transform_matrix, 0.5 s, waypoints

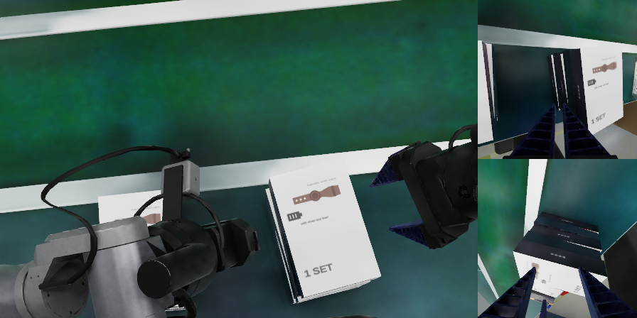R 300 -203 198, 11 36 -93, -92 -31 -23, 62. L 280 1 192, 29 -42 -86, 1 -90 44, 12. Camera 139 16 1079, 27 -3 -96, -11 -99 0
right matrix: 0.370 -0.923 0.111 0.300 -0.882 -0.310 0.356 -0.203 -0.294 -0.229 -0.928 0.198; gripper: 0.062
left matrix: 0.957 0.005 0.288 0.280 0.131 -0.899 -0.419 0.001 0.257 0.439 -0.861 0.192; gripper: 0.012

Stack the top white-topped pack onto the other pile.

right matrix: 0.252 -0.963 0.095 0.299 -0.923 -0.209 0.324 -0.198 -0.292 -0.169 -0.941 0.199; gripper: 0.061
left matrix: 0.957 0.014 0.290 0.276 0.133 -0.909 -0.395 -0.030 0.258 0.416 -0.872 0.196; gripper: 0.002
